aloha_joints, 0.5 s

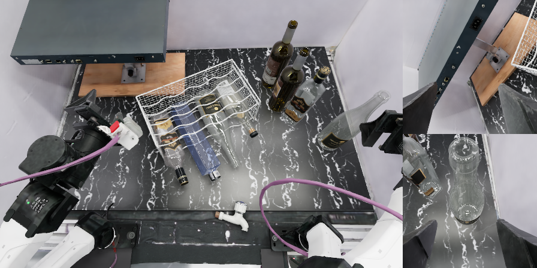R joints -48 55 55 -31 -39 -20, 259 -451 262, 91 -8 -40, -9 -100 0, 76. L joints -28 38 45 -12 -9 57, 276 227 330, 95 -30 -8, -23 -50 -83, 77. Camera -9 -7 789, 42 2 -91, 1 -100 -2
[-0.484, 0.662, 0.784, -0.206, -0.162, 0.990, 0.89, -0.843, 0.964, 0.953, -0.534, -0.682, -0.351, 0.87]

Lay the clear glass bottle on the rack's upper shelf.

[-0.478, 0.662, 0.782, -0.215, -0.153, 0.993, 0.89, -0.674, 1.118, 0.958, -0.314, -0.518, -0.234, 0.88]
